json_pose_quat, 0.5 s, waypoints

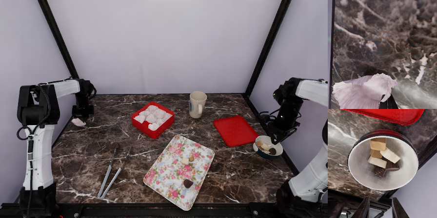R 246 -471 115, -17 -5 -98, 43 -90 -3, 32. L 457 456 31, 2 27 -96, 32 -91 -25, 3. Camera -171 -3 652, 76 1 -65, 0 -100 -1
{"right": {"position": [0.246, -0.471, 0.115], "rotation": [0.007, 0.971, 0.223, -0.091], "gripper": 0.032}, "left": {"position": [0.457, 0.456, 0.031], "rotation": [0.133, -0.978, -0.158, -0.033], "gripper": 0.003}}

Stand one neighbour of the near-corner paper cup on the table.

{"right": {"position": [0.245, -0.471, 0.115], "gripper": 0.031}, "left": {"position": [0.457, 0.463, 0.024], "rotation": [0.100, -0.979, -0.168, -0.053]}}
